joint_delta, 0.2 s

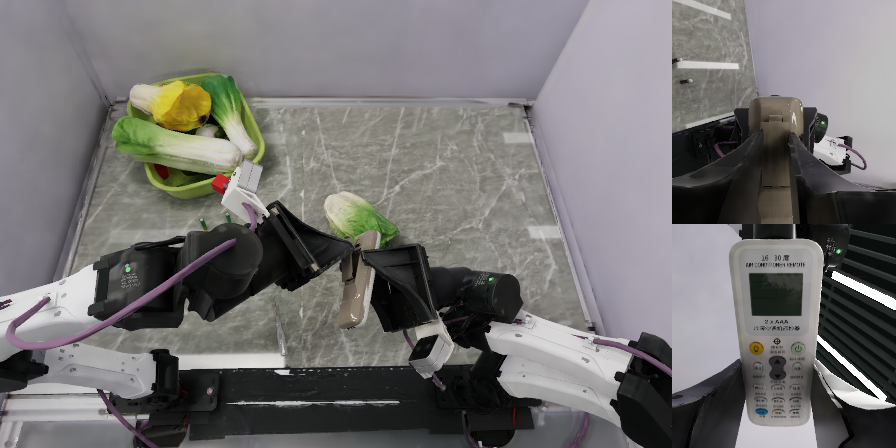R joints 52 52 20 76 -47 -69, 79 -40 394, -28 84 46, -12 -51 85, 49. L joints -84 63 81 -39 -34 -79, 103 -9 414, 66 -70 -28, -12 -46 88, 22. Camera -186 11 961, 51 -3 -86, -2 -100 3

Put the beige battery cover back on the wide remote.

R500500500500499500457 L499500500501497500494
